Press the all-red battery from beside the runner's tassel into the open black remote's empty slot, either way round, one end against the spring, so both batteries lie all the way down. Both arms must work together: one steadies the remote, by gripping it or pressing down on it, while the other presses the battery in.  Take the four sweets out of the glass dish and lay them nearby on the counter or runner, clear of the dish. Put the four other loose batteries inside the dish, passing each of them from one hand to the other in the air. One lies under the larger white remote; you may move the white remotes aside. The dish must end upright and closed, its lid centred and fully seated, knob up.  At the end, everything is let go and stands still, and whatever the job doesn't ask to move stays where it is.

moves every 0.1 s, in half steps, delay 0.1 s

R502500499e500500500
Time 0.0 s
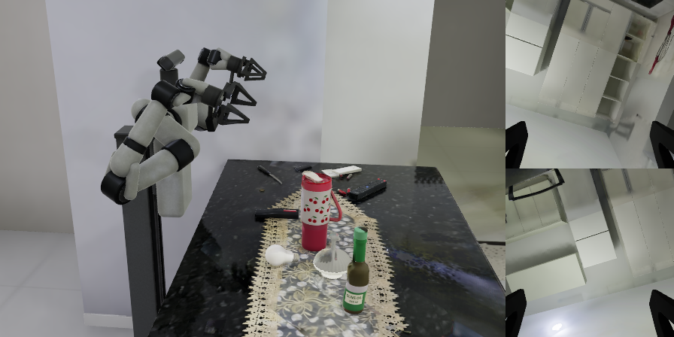C520 R502598627593535491521469593089e410644601 L513596755593535491497533594089e430644798

R505502497e502500499
R509504492505502502500e503500498
R515506489508502502500e507500496
R520506486506502503500e510500494
R524506482508504502500e513500495
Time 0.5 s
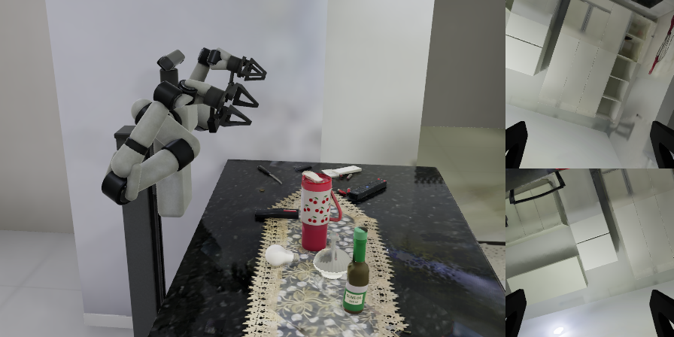C520 R504599625592537491522467592089e411644601 L513596755593535491497533594089e430644798

R527508478511504503500e515502494
R531514478512504505500e517502493
R534516474512506505500e517502493
R538518474512506505500e518502492
R541520475513506507500e523502492
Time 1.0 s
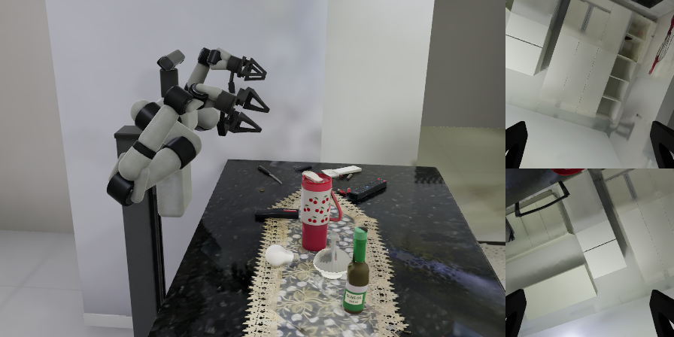C520 R512603621591542492525461589089e415644599 L513596755593535491497533594089e430644798

R543524478513506507500e525500491
R544526480511506507500e527500491
R547532482512506509500e529500490
R549532486512506509500e529500490
R550536490510506510500e532498491
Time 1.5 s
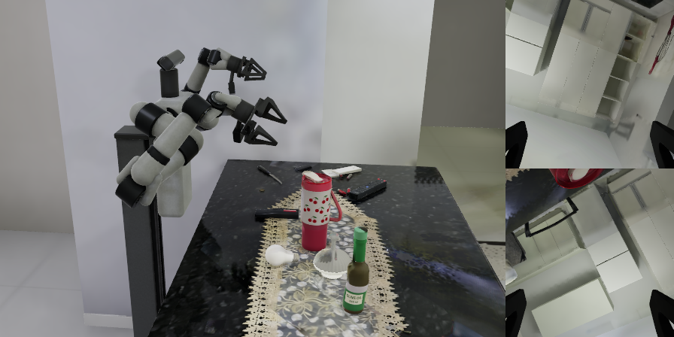C520 R523611616587550494532455583089e421645597 L513596755593535491497533594089e430644798

R550540495509504511500e532498491
R549542502509504511500e533498493
R550544506509504511500e534498495
R548546512507502512500e536498494
R547546517507502512500e536496495
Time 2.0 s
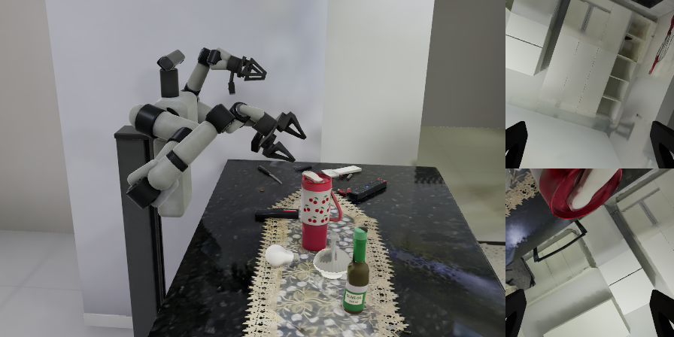C520 R538625617579561497539453579089e430644595 L513596755593535491497533594089e430644798

R543548524505502513500e535496496
R539550533503500514500e535494496
R535550538502500512500e534494499
R531548542500500512500e534492499
R527550547498498513500e535492501
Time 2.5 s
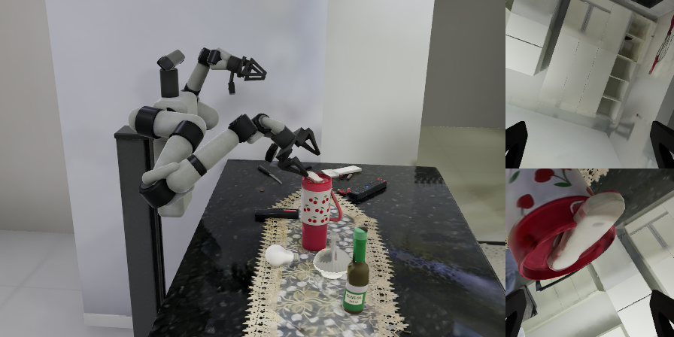C520 R547638625572570499543456579089e439643594 L513596755593535491497533594089e430644798

R522548552498496513500e533490502
R514562561500494516500e530492504
R500584569500492521500e525496504
R487606574501490527500e520502507
R474626577500490532500e516506507
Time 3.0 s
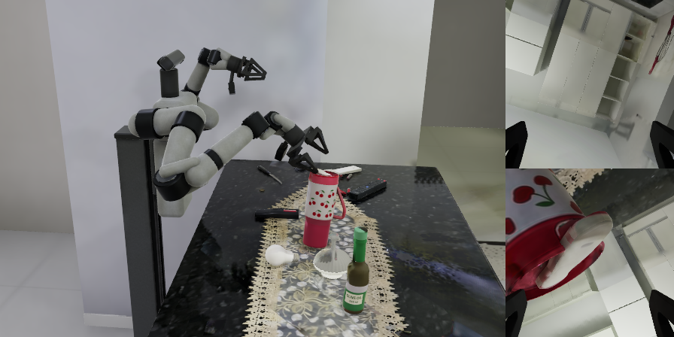C520 R555639640573568496540462584087e449637594 L513596755593535491497533594089e430644798

R462644574500490537500e512508509
R448660571499490542500e507510508
R500500500500500500500
R500500500500500500505
R501516497498502504505
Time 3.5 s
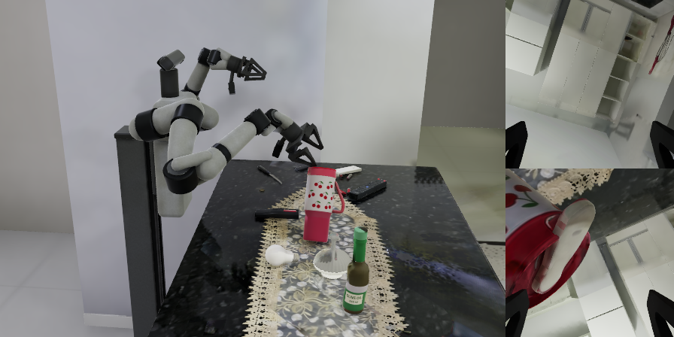C520 R555640652573568500533465588086e454633595 L513596755593535491497533594089e430644798

R489520525504496507500
R496516498501502506500
R497516495e500514504
R499514494e500514504
R497516495
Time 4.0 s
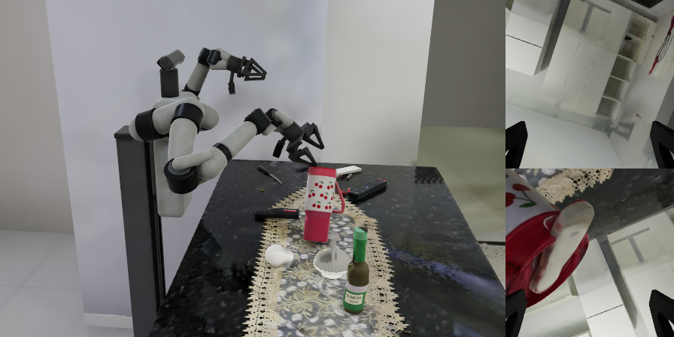C520 R554641654573568501532465588088e454633595 L513596755593535491497533594089e430644798

R498514497
R498514497
R498514492
R498514488501502506500
R496514484502502508500
R495514482500502509500
R495514482500500509500
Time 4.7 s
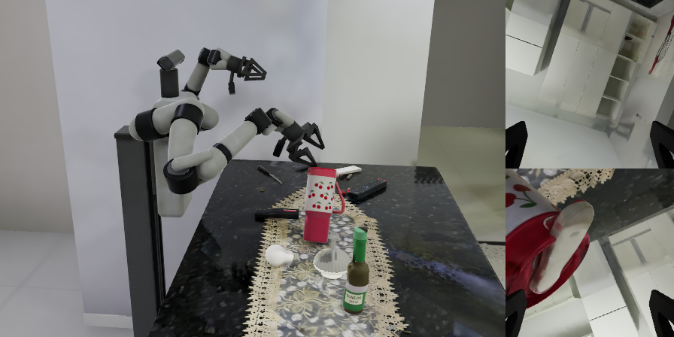C520 R554640653572570501534464587088e454633595 L513596755593535491497533594089e430644798

R495514482500500509500e490478490
R496512481500500509500e490476490
R495512482502502508500
R494510481502502508500
R494512481503500510500
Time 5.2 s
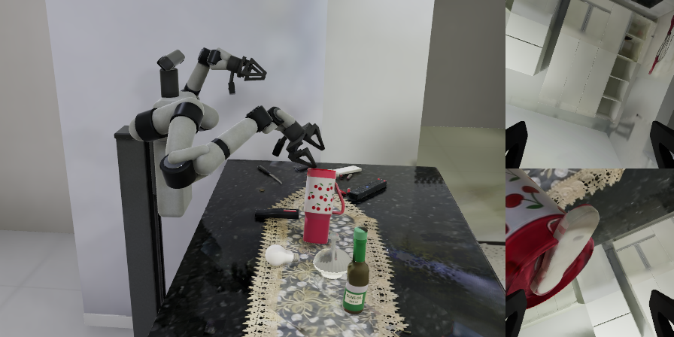C520 R553640649569573501535466587088e452629593 L513596755593535491497533594089e430644798

R495512480503498510500
R495512482502500508500
R493512483502500508500
R493512483503498510500
R494512481505498509500
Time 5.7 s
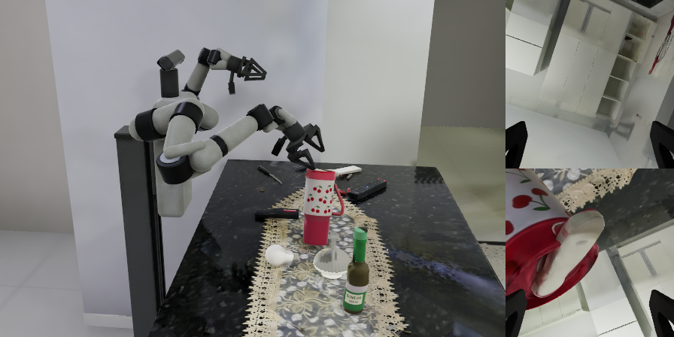C520 R552640644564576502538467586088e450625592 L513596755593535491497533594089e430644798

R493512483504500507500
R493512483504500507500
R491512484502498508500
R493514483502498508500
R492512486503498505500
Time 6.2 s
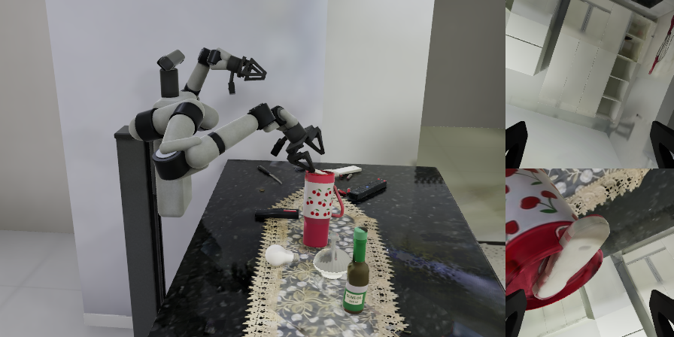C520 R551640639561579502539467586088e448622591 L513596755593535491497533594089e430644798

R492512486505498504500
R492514486503498505500
R495514487503498505500e495510498
R493514488505498504500e495512498
R492514491505498504500
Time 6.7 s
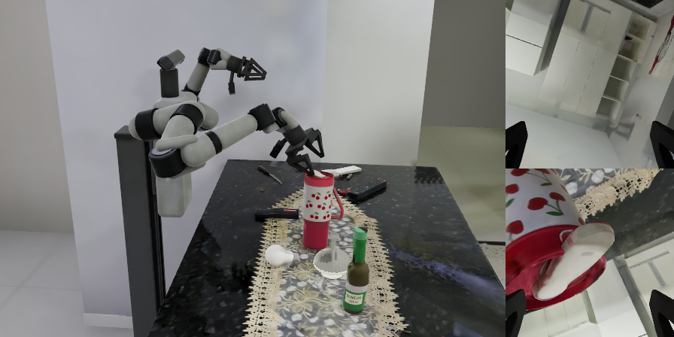C520 R551641634559580503540468586089e446621590 L513596755593535491497533594089e430644798

R491516492503498505500
R492516491503498505500
R492514491505498504500
R493514492505498504500
R493514495
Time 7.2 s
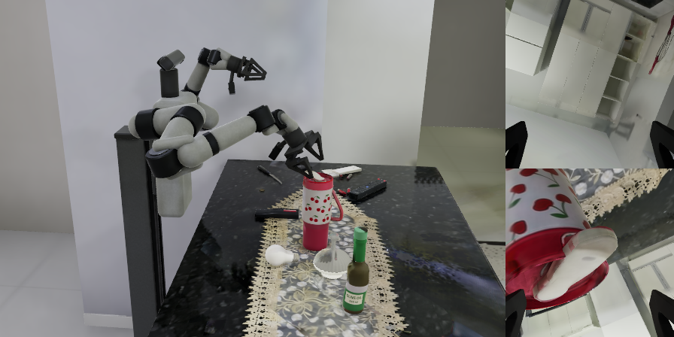C520 R549642630558582503541468585089e444621590 L513596755593535491497533594089e430644798

R494514497
R495514496e496520500
R494516494e497520502
R494516494
R493516495
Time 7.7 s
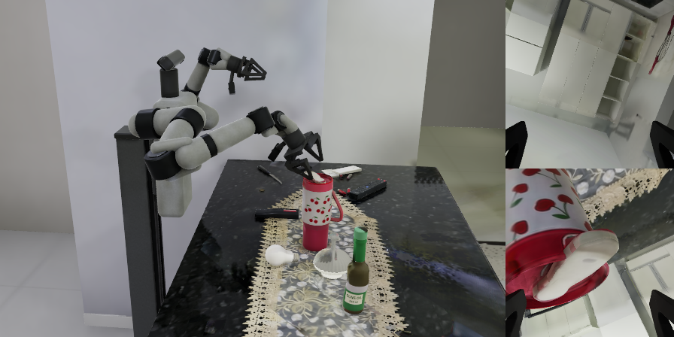C520 R549642628558581504540467585089e443622590 L513596755593535491497533594089e430644798

R495516498
R496516500
R496516500
R496516500
R495516503
R500500500500500500500
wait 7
R500496500
R500492500
R500486500
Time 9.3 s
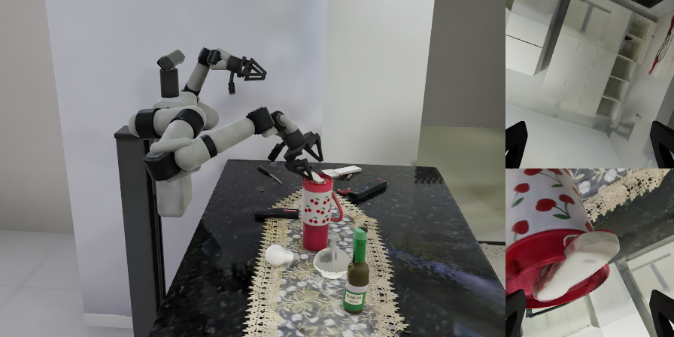C520 R549641627558581504540467585089e443622590 L513596755593535491497533594089e430644798

R501480502
R501466502
R501450502
R501442518496498498500
R497446536
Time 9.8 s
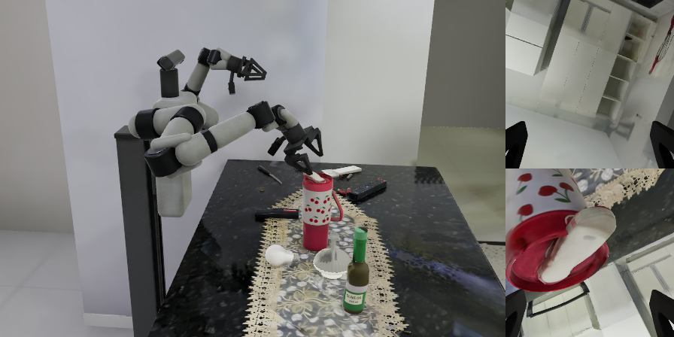C520 R548637628556582505541467585089e444620590 L513596755593535491497533594089e430644798

R493466573493494499500
R492488603490492499500
R489498619491488496500
R490498616493490495500
R478516607492490498500e543508519
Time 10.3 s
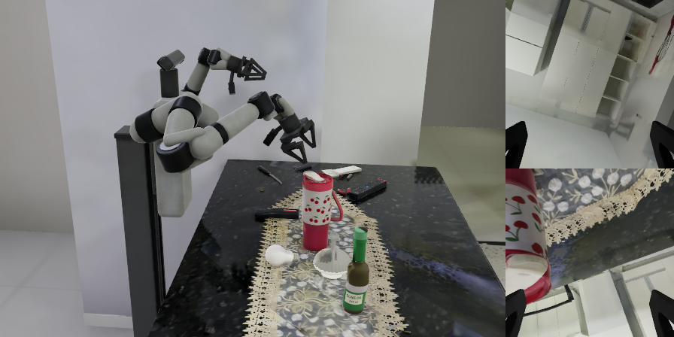C520 R545637651553585501536477590089e452616592 L513596755593535491497533594089e430644798

R468528601490488499500e533502518
R458546572489488497500
R450558558492490498500
R449560531491492496500
R455554523489492493500
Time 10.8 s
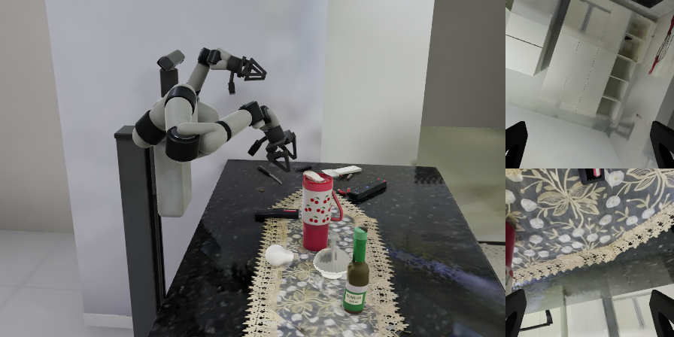C520 R531656669548588498527487595089e455610596 L513596755593535491497533594089e430644798

R452560525490492494500
R447568532494490497500e503486514
R450568537495488496500
R453566538494490494500
R452566534495492498500
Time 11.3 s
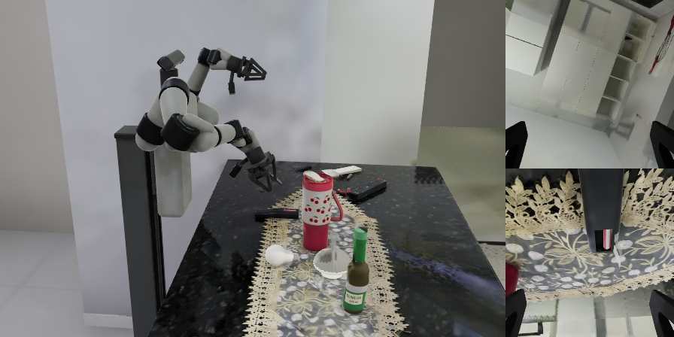C520 R518674674549587494520496598089e455605598 L513596755593535491497533594089e430644798

R450566533497492502500e525528516
R473544525499496498500e525510516
R487528517498496497500
R503504514501498493500
R502498508
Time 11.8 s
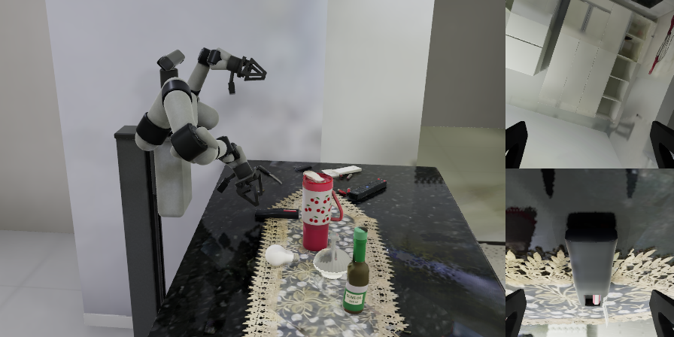C520 R507689680547588493514501599089e459612601 L513596755593535491497533594089e430644798

R511492503
R508492502
R508494502
R510492501
R505494502
R504496502
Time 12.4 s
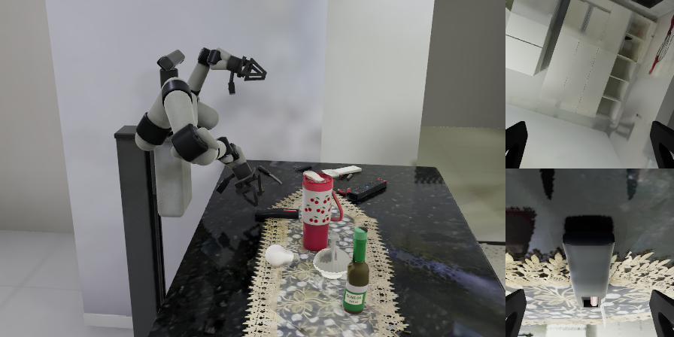C520 R507689680548588493515500599089e460612601 L513596755593535491497533594089e430644798

R504498502
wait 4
L501500502e500500500
L505498504496500500500e503500501
L511494507492498502500e508500502
L517492513488498502500e513500502
L520486519485498502500e515500503
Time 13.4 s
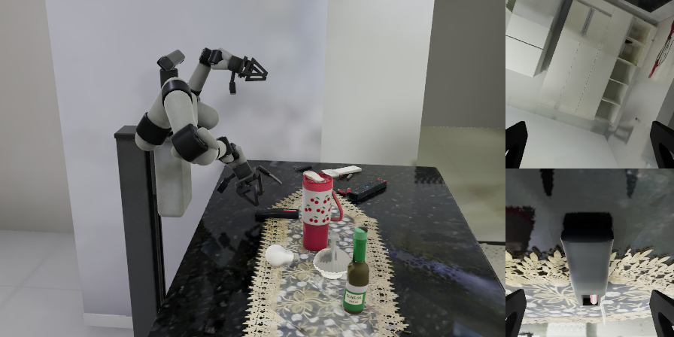C520 R507689680548587493515500599089e460612601 L515596755593536489497536593089e431644798

L526486522482496501500e518500504
L533484525479496503500e523500503
L536486528475496505500e525500504
L541484532472494507500e528500505
L544488533472494507500e530498504
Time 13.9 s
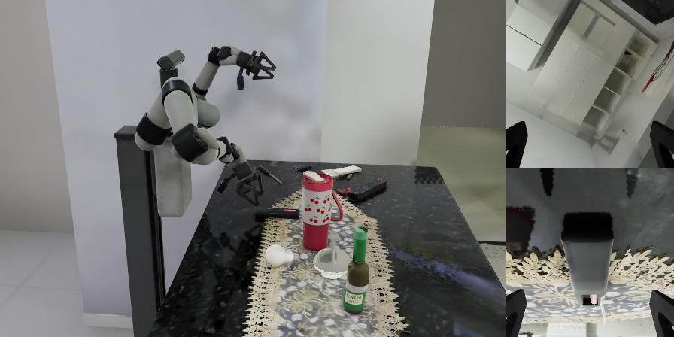C520 R507689680548587493515500599089e460612601 L523593760591537484494552585089e436644799

L549490534470494508500e532498505
L555494533467494512500e534498504
L559498531468494513500e539496503
L562502529468494513500e539494503
L565508525468494516500e539494501
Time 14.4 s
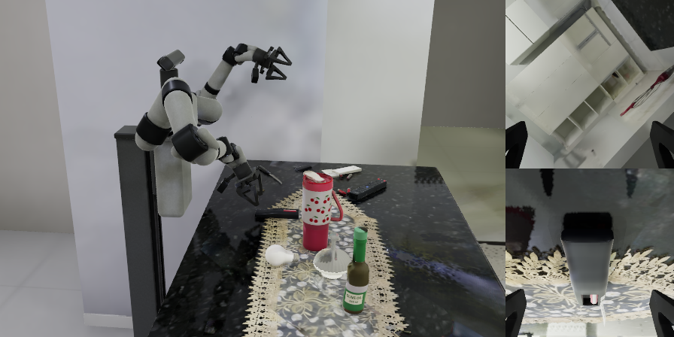C520 R507689680548587493515500599089e460612601 L537594767588542477483572568089e445643800

L569514521467492519500e542492501
L571520515471492521500e542490501
L569526509472494523500e543486499
L568534503473494525500e543486499
L567540497475492528500e542484497
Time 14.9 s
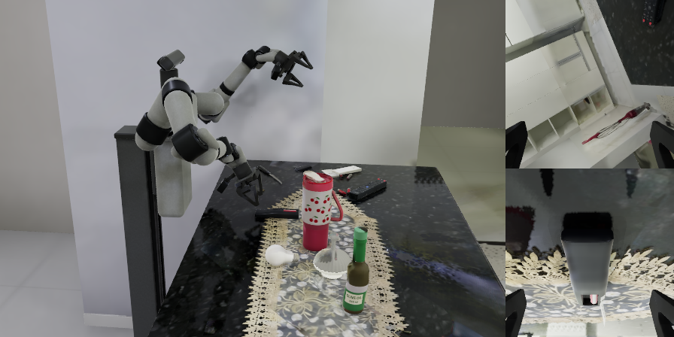C520 R507689680548587493515500599089e460612601 L556601770579552468465582545089e455640800

L565546489477492529500e544482496
L561550482482492529500e543480494
L557556475484494532500e542478492
L550562471486494533500e539476492
L542562469491492533500e536474491
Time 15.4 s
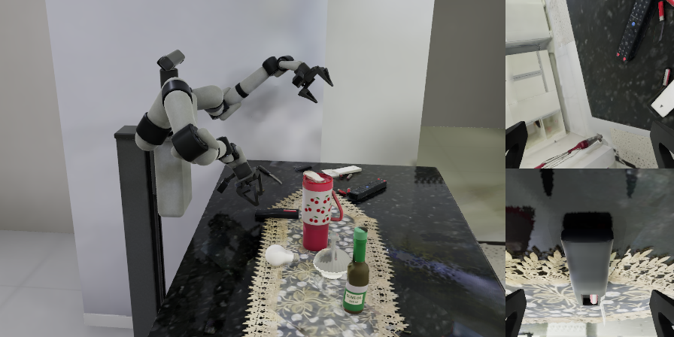C520 R507689680548587493515500599089e460612601 L572617765564567461439574528089e466636799

L534566467494492533500e534474490
L528568464497492531500e533474488
L520570466500490532500e530474488
L511570466503492533500e528472489
L503570473505490529500e524470489
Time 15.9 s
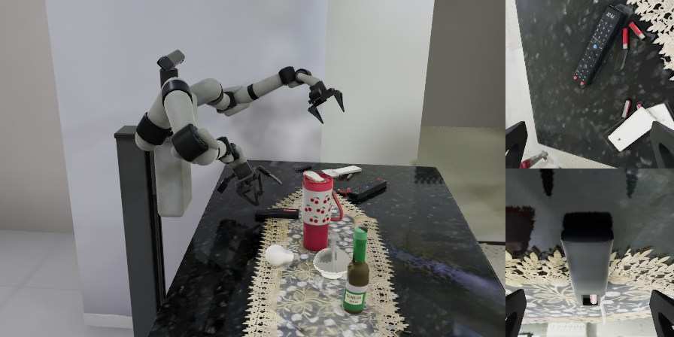C520 R507689680548587493515500599089e460612601 L579638756543582463417553520089e474629796

L496568477509490527500e521472488
L492566482511490528500e519472489
L487562489513490527500e518470487
L482556489515492522500e515472489
L479554496516492521500e513474490
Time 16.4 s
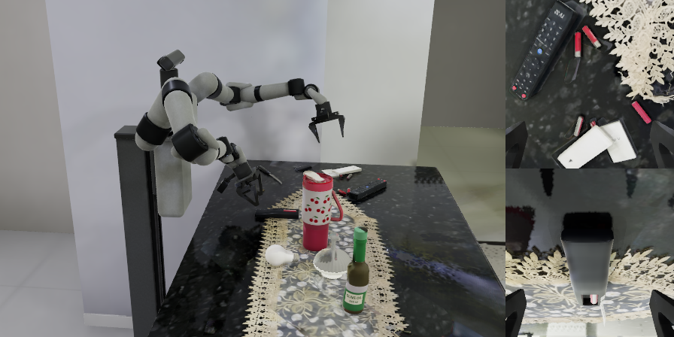C520 R507689680548587493515500599089e460612601 L576658750522594474405527517089e479623794

L477552504515490519500e510476490
L476546507514490517500e508478491
L476538511516492516500e507478492
L478534515517492513500e507480492
L479528512515494510500e505482493
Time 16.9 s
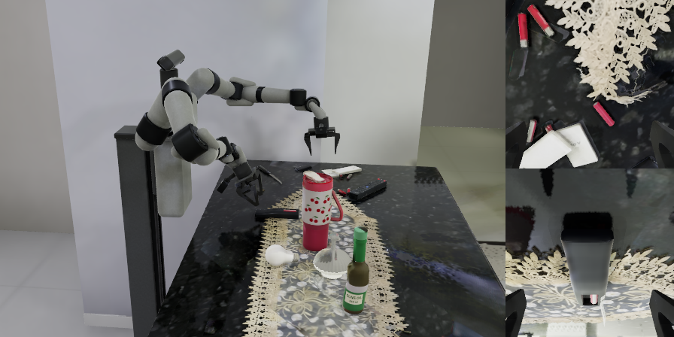C520 R507689680548587493515500599089e460612601 L569672752507599488401509512089e481617792

L481524511512494509500e503486494
L485518513511494507500e503488494
L488514511508496507500e502490496
L490510506507498505500e502492496
L493504504e501496497
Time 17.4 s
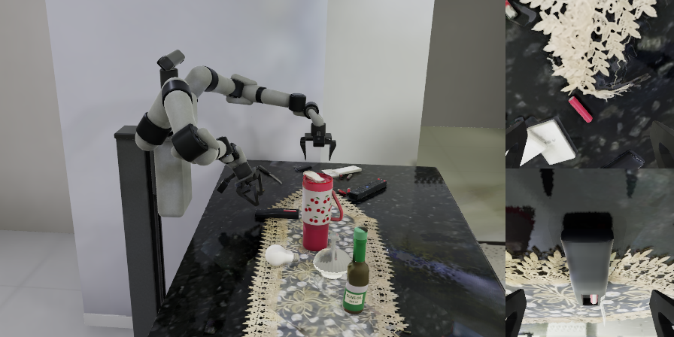C520 R507689680548587493515500599089e460612601 L564678755500600499400500508089e481614790

Le500498500
hold
hold
hold
hold
hold
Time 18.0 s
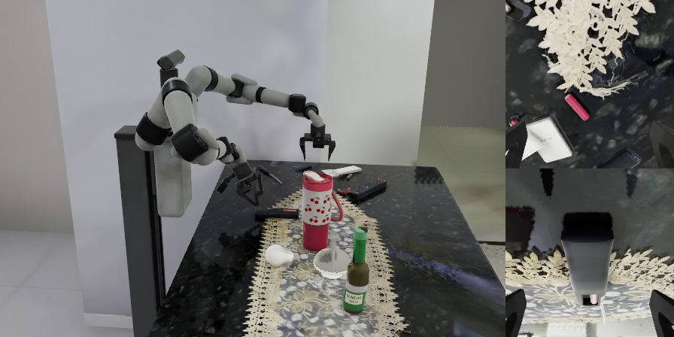C520 R507689680548587493515500599089e460613601 L564678755500600500400500508089e481614790

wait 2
R499514498500498500477 L501510513496486500460
R501530497501496502477 L504520528490472499460
R500536500501496502488 L508530543484456495463
R495534503 L507544565484444495483
R493530508e516500512 L504548571485442497500
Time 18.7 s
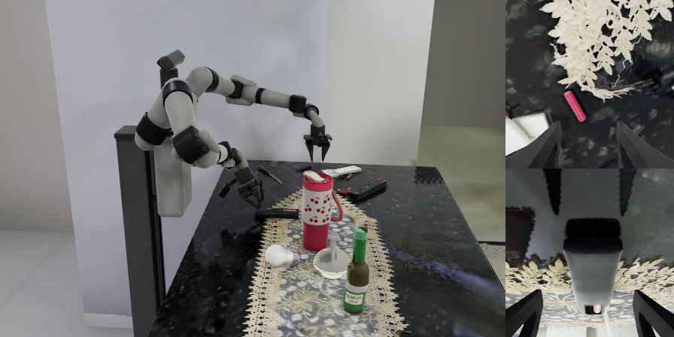C520 R509694679548587493514501599065e461614602 L565682762503599491402501480036e480616791

R496530505e516498512 L503548563485444497500
R502522503 L505538545486458496500
R503520505 L503534533492472498500
R498514505 L502530512497486499500
R494508506 L503526498
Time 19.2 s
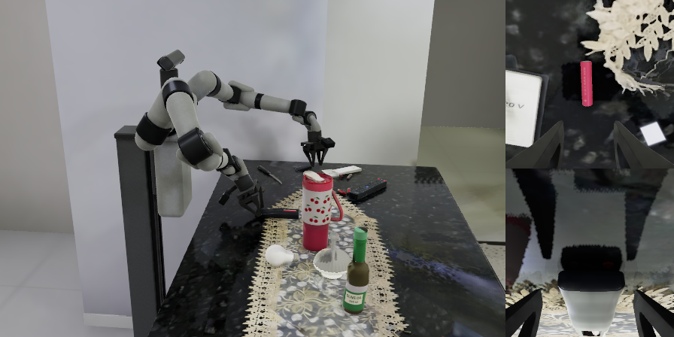C520 R509699679548587493514501599065e463616603 L566690771509598483413499451036e478621793

R496502505 L506516490
R498502504e505490504 L505508497
R496502505e505490504 L505504504
L503504505
L504504502
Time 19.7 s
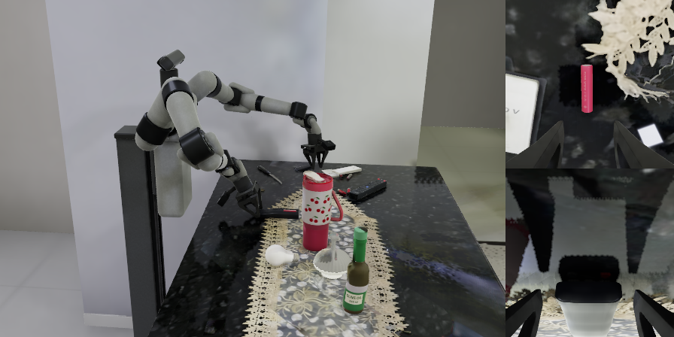C520 R508701680548587493513500599065e464616604 L566692770509598483413499450036e479623793

L504504502
L501504502
hold
hold
hold
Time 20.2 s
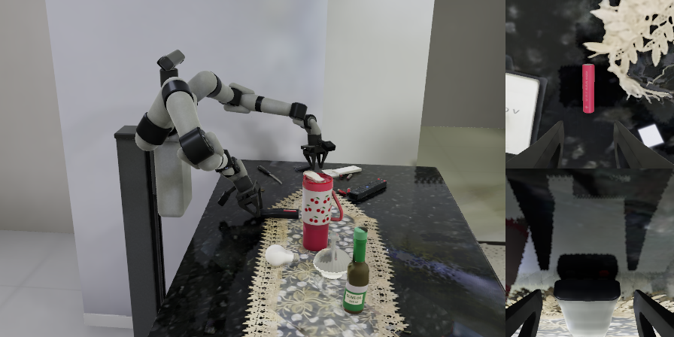C520 R508700680548587494513500599065e464615604 L566693771509598483414499450036e479624793

hold
hold
R499500498500500500466 L502516496
R499500498500500500466 L503534494
R499500498500500500479 L502540492
R499500498500500500489 L502534492
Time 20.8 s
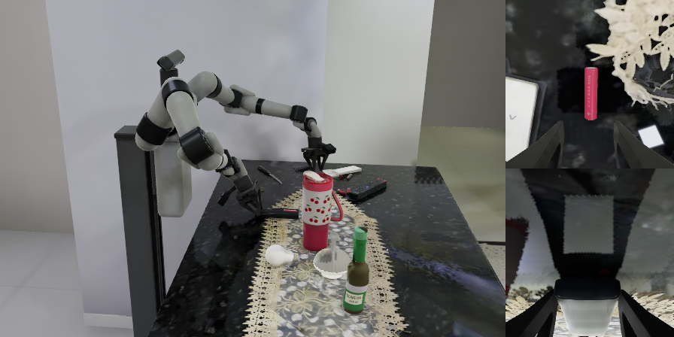C520 R508700680548587494513500599043e464615604 L567697770509598484414500449036e479625792

R500500500500500500489 L503526494
R500500500500500500489e508484507 L502524496
Re508484507 L501516497
L501506497
hold
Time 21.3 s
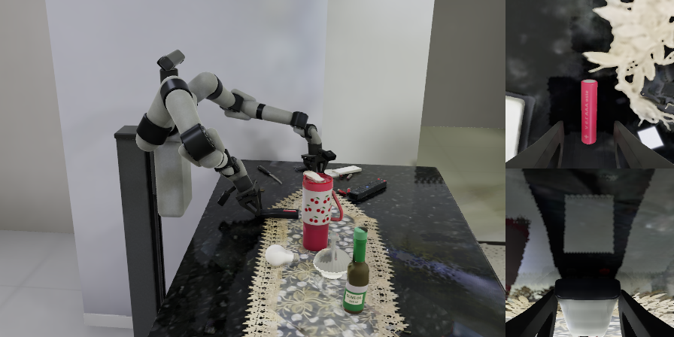C520 R508700680548587494513500599043e465613605 L567702770509598483414499449036e480629791

hold
hold
hold
hold
hold
L500496500499500498472
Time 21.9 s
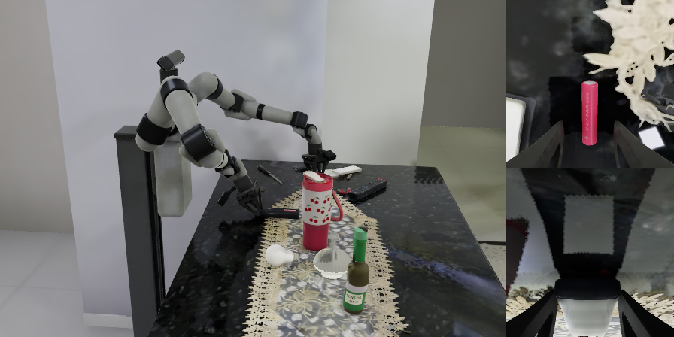C520 R508700680548587494513500599043e465613605 L567702769509598483414500449036e480629790

L501494502499500498472
L498498501498500501486
L497498502
hold
hold
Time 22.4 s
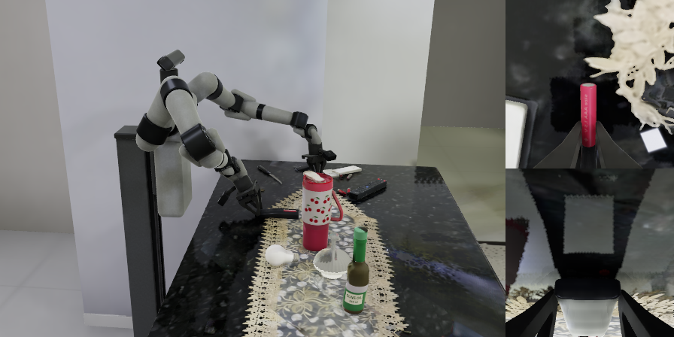C520 R508700680548587494513500599043e465613605 L568702769510598483414500450009e480629791

hold
hold
hold
hold
hold
hold
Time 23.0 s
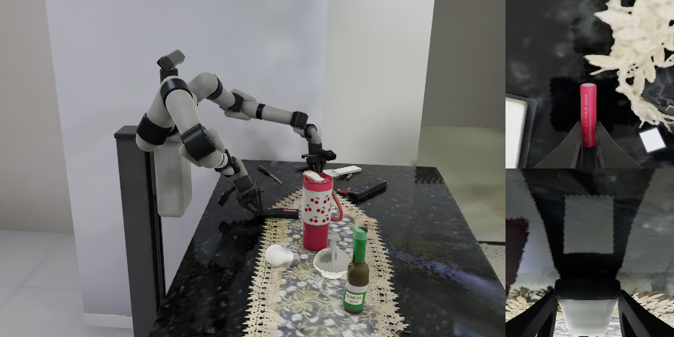C520 R508700680548587494513500599043e465613605 L567702769510598483414500449009e480628791

hold
L499476503503514498500
L498452504505526497500
L493436492509542495500
L492428477511554491500
L481454437512560493500
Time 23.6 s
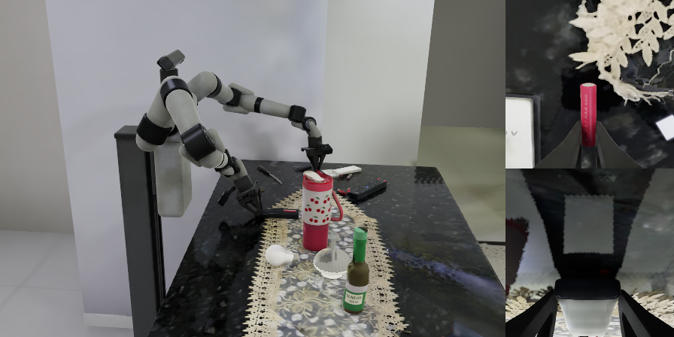C520 R508700680548587494513500599043e465613605 L566691766508598483403504476009e478623793

L475480411512562493500
L472494389509564495500
L473494387509564495500
L476490385509562492500
L479484381508564491500
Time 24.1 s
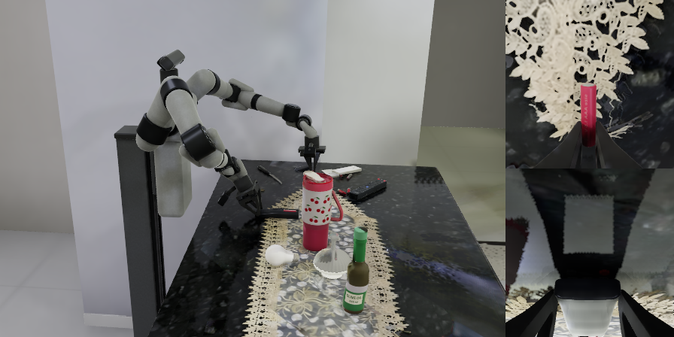C520 R508700680548587494513500599043e465613605 L559688743506599490405509531009e479620792

L476486380508564493500
L474488381508564493500
L473486380509564492500
L473486380509564492500
L475486379507564492500
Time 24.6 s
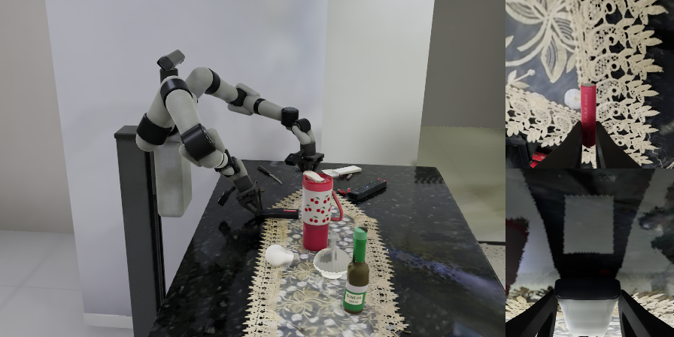C520 R508700680548587494513500599043e465613605 L553686717506600494433508574009e486622785

L478486379507564492500e548492438
L475488383509564492500e549484429
L478482379508564491500
L479480378506562490500
L475488383508562493500
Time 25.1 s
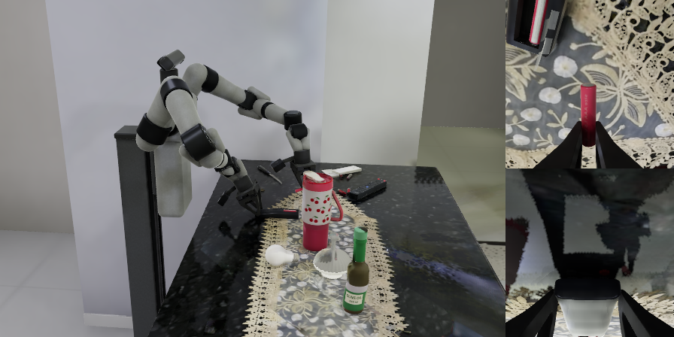C520 R508700680548587494513500599043e465613605 L546682686510599497489504599009e497622768

L471518413507546496500e529484426
L473538437504530495500e518486446
L483544470500516496500
L491542489
L492528493
